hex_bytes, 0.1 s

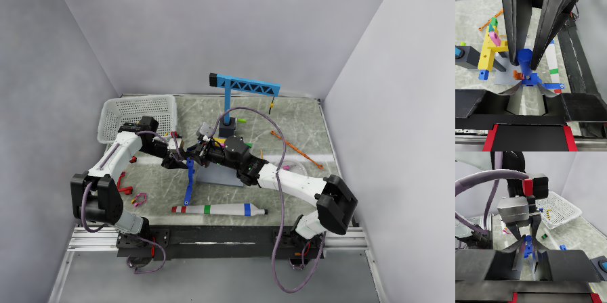R -121 677 395, -93 7 35, 35 1 94, 14. L -140 767 396, 89 44 -10, -11 -1 -99, 32. Camera 952, 2 86 50, 100 -2 0

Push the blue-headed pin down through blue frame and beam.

7FC802800800800800FFF8057F9800800800800FFF
